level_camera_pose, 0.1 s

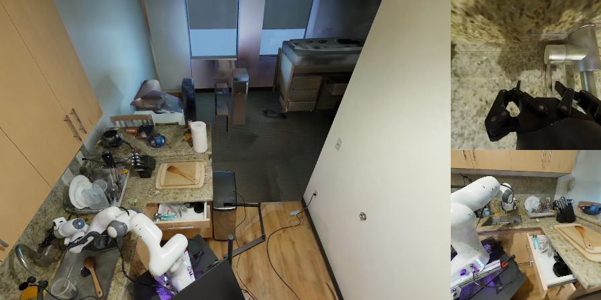R -1229 1413 685, -88 47 -5, 6 0 -100, 88. Camera 1547, 0 67 75, 100 0 0
R193853421412547495506500400088

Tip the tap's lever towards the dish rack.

R191853426412547495506500400088
